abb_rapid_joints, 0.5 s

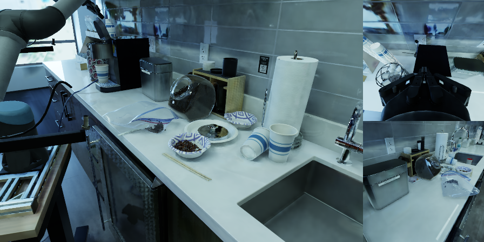R joints -110 -48 25 -104 -119 33, 279 810 457, 63 33 -71, 46 -89 0, 1. Camera 391 -888 460, 22 89 -40, 97 -23 1
MoveAbsJ [-110.0,-47.6,24.9,-103.6,-118.6,33.1], vmax, fine, tool0;
g_MoveTo 1.2;

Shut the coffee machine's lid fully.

MoveAbsJ [-108.1,-53.7,38.7,-110.6,-119.7,34.9], vmax, fine, tool0;
g_MoveTo 0.3;
